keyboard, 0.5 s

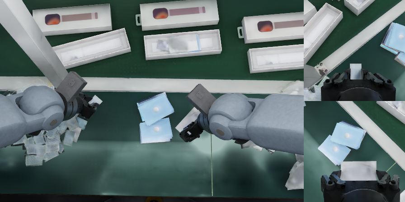R 112 1180 207, -19 97 12, 68 4 73, 82. L -164 1196 269, 26 93 25, 74 -3 -67, 25. Camera 1265, 0 97 22, 100 0 0

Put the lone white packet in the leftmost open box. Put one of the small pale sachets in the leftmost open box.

R> a22 r1 w76 k3 e14 l1 x7 L> d22 r5 w53 i4 q27 l3 x11
